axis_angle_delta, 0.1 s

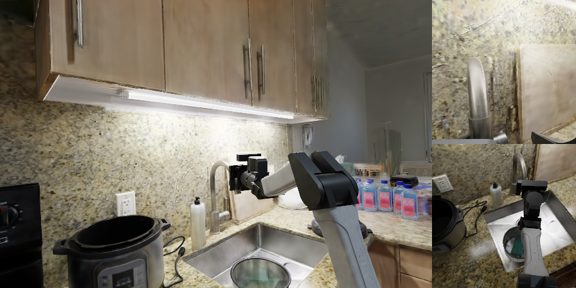R 531 -298 411, 88 -47 10, -47 -88 1, 74. Camera -46 402 576, 71 -71 1, -71 -71 -4

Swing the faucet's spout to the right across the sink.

position: -1.1 -2.7 0.9; rotation: -0.20 -0.74 0.65 4.0
